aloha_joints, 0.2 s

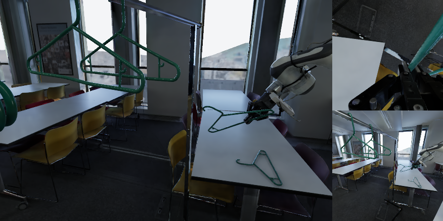R joints -12 -1 -13 -116 43 118 -13, 586 -130 386, 39 47 -79, 39 69 61, 9. Camera 56 728 710, 79 -55 -28, -57 -82 1
[-0.206, -0.025, -0.234, -2.018, 0.746, 2.061, -0.231, 0.10]

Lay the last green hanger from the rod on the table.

[-0.197, -0.029, -0.219, -2.093, 0.688, 2.221, -0.223, 0.00]
